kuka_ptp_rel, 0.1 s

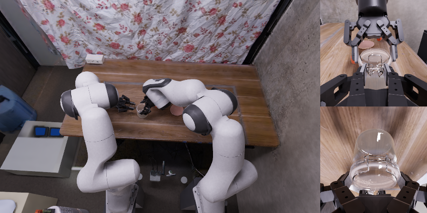R joints 26 30 10 -116 72 150 15, 494 178 80, -2 65 -76, -100 -1 1, 76. L joints 13 39 13 -112 -64 86 112, 497 242 93, -5 -96 -28, -100 5 0, 28. Camera -146 45 1141, 53 0 -85, 4 -100 2

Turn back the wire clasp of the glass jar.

R: GRIP(36.0)
L: GRIP(5.5)
